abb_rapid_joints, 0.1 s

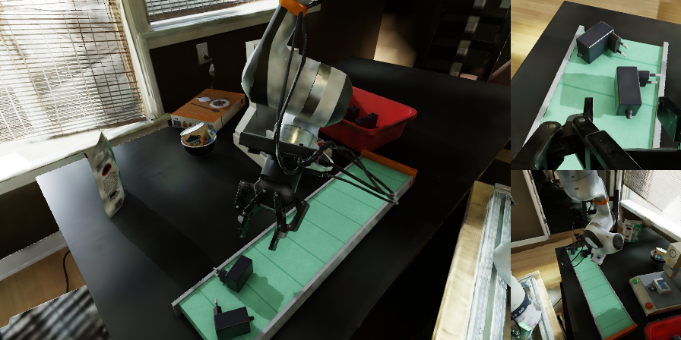R joints -5 25 14 -137 72 133 27, 423 221 109, -10 76 -65, 99 13 0, 63. Camera 191 502 535, 51 -63 -59, -80 -60 -4
MoveAbsJ [-4.6,25.2,13.6,-136.5,71.5,132.9,27.3], vmax, fine, tool0;
g_MoveTo 62.7;

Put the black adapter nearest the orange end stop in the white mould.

MoveAbsJ [-5.2,27.1,13.6,-134.9,71.7,133.2,27.7], vmax, fine, tool0;
g_MoveTo 62.6;
